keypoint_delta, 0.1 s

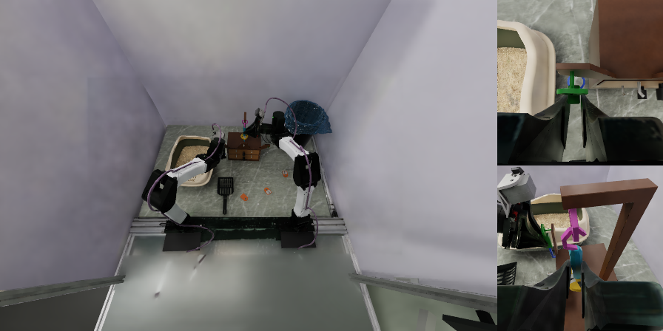R 13 701 638, -98 8 19, 19 0 98, 14. L -134 809 571, 2 52 85, 100 -1 -2, 13. Camera 957, 4 86 50, 100 -4 0

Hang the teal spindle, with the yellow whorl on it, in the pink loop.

R500501500497501482503501517 L499504504487500501513499500
